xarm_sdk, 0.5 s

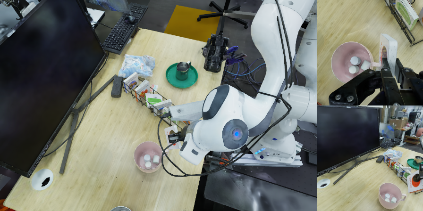R 355 166 221, 41 -25 -88, -79 -59 -20, 14. Camera 319 494 972, 17 -49 -85, -95 -32 0
arm.set_servo_cartesian([354.9, 165.9, 221.5, -167.3, -26.1, -59.0])
arm.set_gripper_position(137)

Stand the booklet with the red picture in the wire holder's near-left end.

arm.set_servo_cartesian([350.5, 82.1, 236.1, -178.1, -13.3, -39.7])
arm.set_gripper_position(0)
